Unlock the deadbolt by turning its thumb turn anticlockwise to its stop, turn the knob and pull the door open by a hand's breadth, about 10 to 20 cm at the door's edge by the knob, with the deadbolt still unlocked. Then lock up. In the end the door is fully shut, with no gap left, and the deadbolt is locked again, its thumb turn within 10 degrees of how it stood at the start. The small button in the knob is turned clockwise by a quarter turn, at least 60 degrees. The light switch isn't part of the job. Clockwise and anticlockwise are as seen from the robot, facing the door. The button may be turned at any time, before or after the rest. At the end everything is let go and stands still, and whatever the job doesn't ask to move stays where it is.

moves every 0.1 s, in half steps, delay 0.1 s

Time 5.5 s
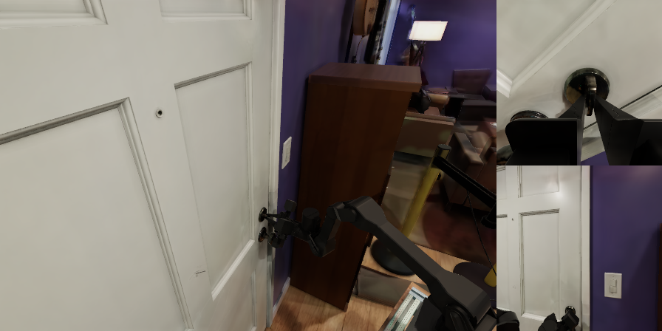C531 R515669437418503558534422553008

hold
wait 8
R499498498500500500520
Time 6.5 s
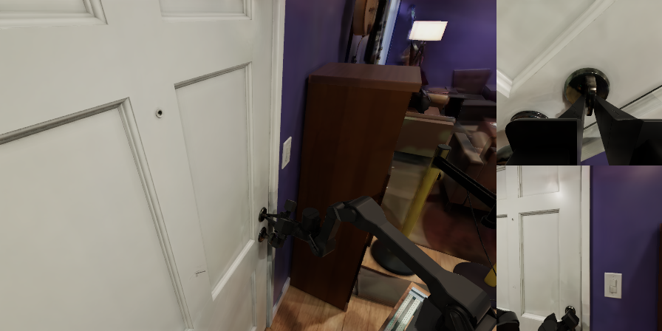C531 R515669437418503558534422553008

R499498498500500500520
R514504485495500497521
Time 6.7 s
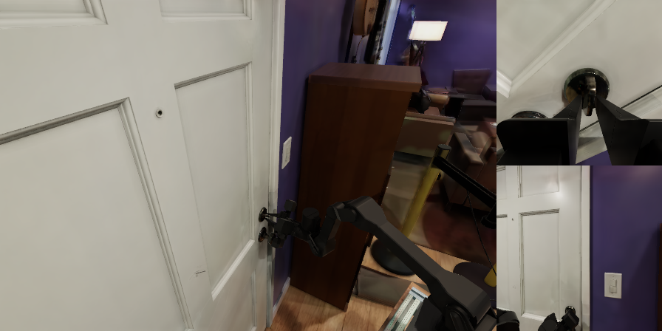C531 R515669436418503558534422553030

R532506475491500497507
R545522469463504508522
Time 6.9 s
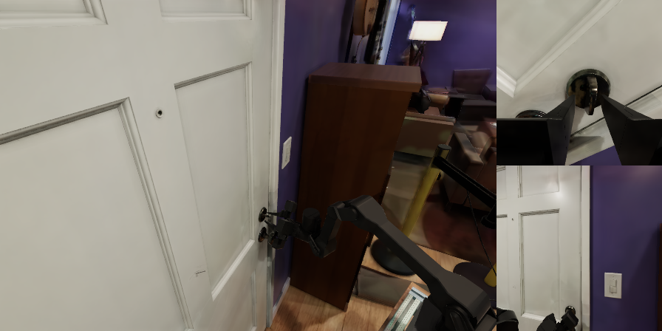C531 R518669434419506558533423555037

R546532468438506518517
R539542473423510527522
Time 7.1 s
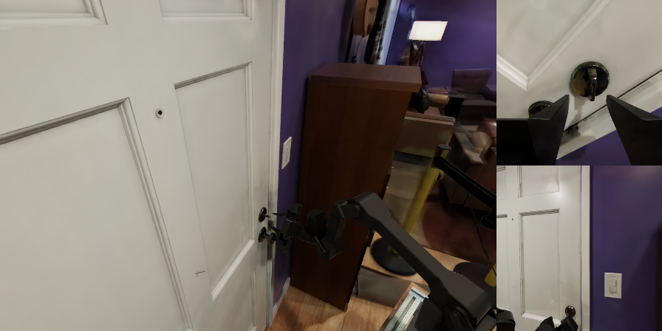C531 R523672431420513558539438568056

R532548477417514531512
R523554486418518533516
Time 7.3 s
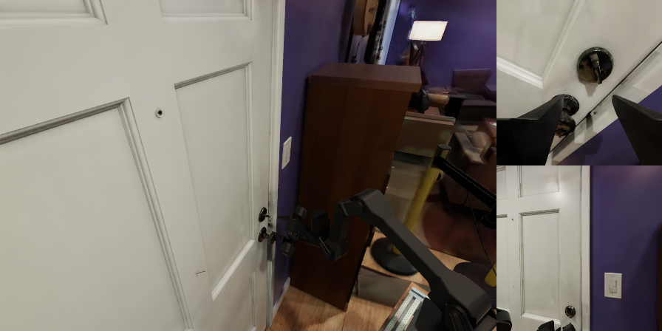C531 R526677429421522557548463580070

R516554491420520532506
R502560499423522529505
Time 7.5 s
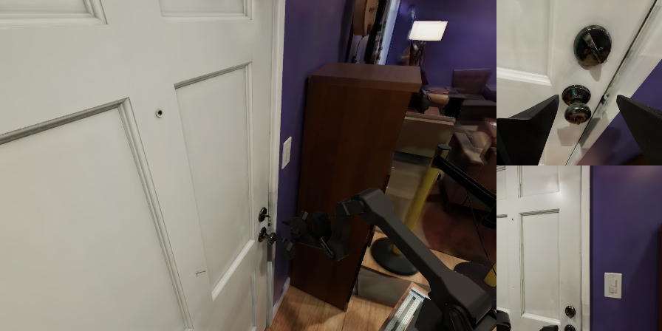C531 R528682428422529556556491582076

R493566504423524529500
R476562518448516521500
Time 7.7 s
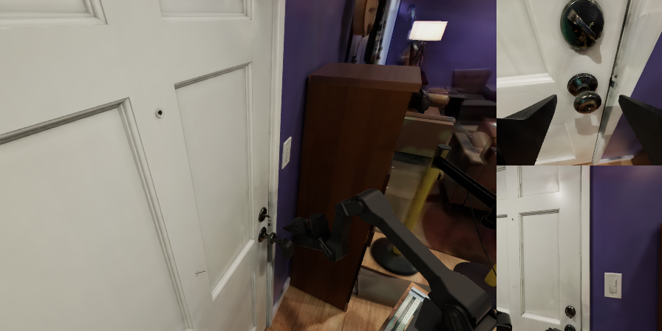C531 R527689428424536554562518576076

R465556528470510512500
R466538526490502503489
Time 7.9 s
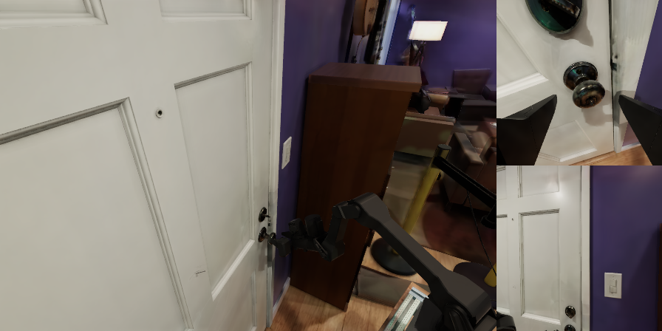C531 R524695430424539552564529571076

R471522520496500501489
R487510511
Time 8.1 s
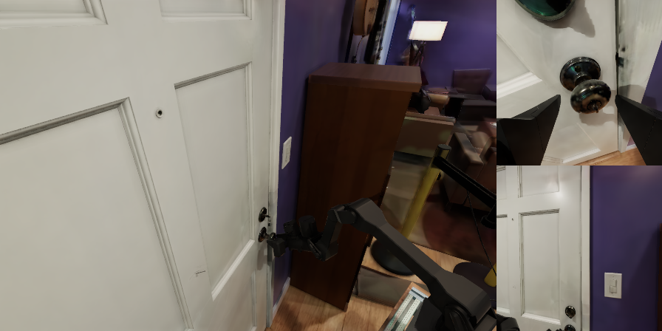C531 R521698432424540552564531570062

R496502506
hold
